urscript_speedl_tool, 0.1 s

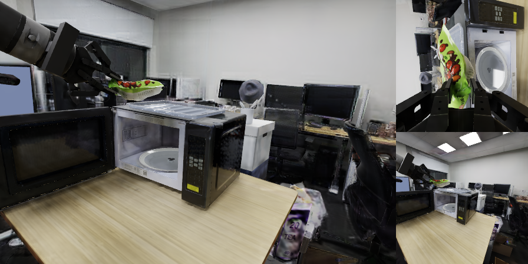R -213 27 548, 58 42 69, -27 91 -32, 25. Camera 375, 2 24 97, 100 -6 0

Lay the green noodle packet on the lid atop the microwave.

speedl(in_tool([-0.027, -0.032, 0.184, 0.08, -0.01, 0.01]), a=5)
rq_move(255)
